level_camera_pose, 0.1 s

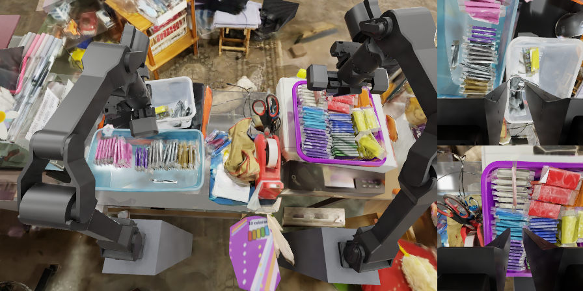R 319 530 376, 0 99 13, 100 1 -4, 15. L -184 568 338, -3 99 17, -22 -17 96, 20. Camera 790, 2 92 38, 100 -2 0
R580633344500599513600501496015 L454642335497599517478483596020

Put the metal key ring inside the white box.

R580633344500599513600501496016 L458646348499599513485487598015
